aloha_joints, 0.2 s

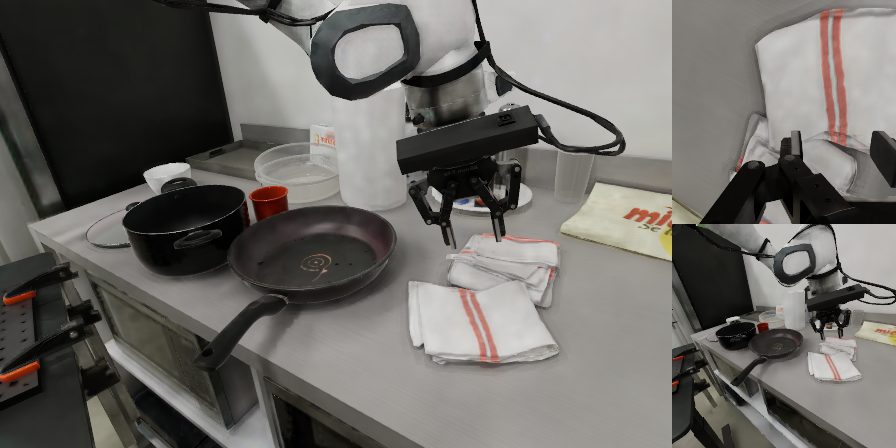R joints -17 48 -15 -84 11 144 -76, 671 -388 139, 16 -16 -97, -65 73 -23, 54. Camera 261 -674 408, 50 75 -44, 80 -59 -9
[-0.304, 0.835, -0.262, -1.464, 0.197, 2.512, -1.331, 0.61]

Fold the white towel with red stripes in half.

[-0.357, 0.968, -0.242, -1.285, 0.187, 2.515, -1.399, 0.62]
